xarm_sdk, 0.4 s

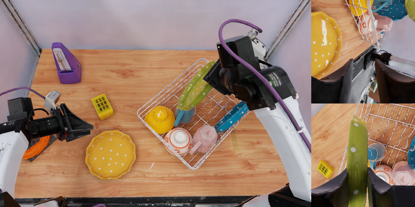R 368 -168 342, 73 -5 -69, -41 -83 -38, 25. L 264 225 188, 43 -78 -45, 11 -45 89, 35. Camera -14 13 891, 47 -2 -88, 0 -100 2
right.set_servo_cartesian([368.0, -168.1, 342.5, -151.2, -38.6, -45.5])
right.set_gripper_position(235)
left.set_servo_cartesian([263.7, 224.8, 188.4, 116.9, -5.9, 25.9])
left.set_gripper_position(321)

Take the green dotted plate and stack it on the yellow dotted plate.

right.set_servo_cartesian([355.2, -86.6, 369.4, -136.0, -38.1, -40.8])
right.set_gripper_position(0)
left.set_servo_cartesian([283.0, 216.8, 211.5, 113.3, -5.3, 32.7])
left.set_gripper_position(334)
